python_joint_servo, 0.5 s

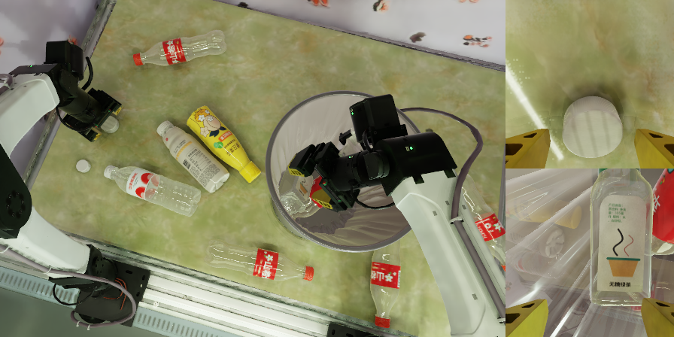R joints 26 102 89 -68 -32 50, 284 -70 166, -13 53 -84, -41 -80 -44, 63. L joints 18 108 70 -46 0 -50, 340 424 28, 10 3 -99, 93 -35 8, 56. Camera 135 0 773, 24 6 -97, 26 -97 1
right.servo_j([0.448, 1.785, 1.547, -1.192, -0.554, 0.875])
right.gripper.move(0.063)
left.servo_j([0.322, 1.889, 1.230, -0.796, 0.008, -0.865])
left.gripper.move(0.056)

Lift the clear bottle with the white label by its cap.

right.servo_j([0.449, 1.695, 1.710, -1.254, -0.520, 0.610])
right.gripper.move(0.064)
left.servo_j([0.276, 1.863, 1.409, -1.056, 0.091, -0.870])
left.gripper.move(0.066)
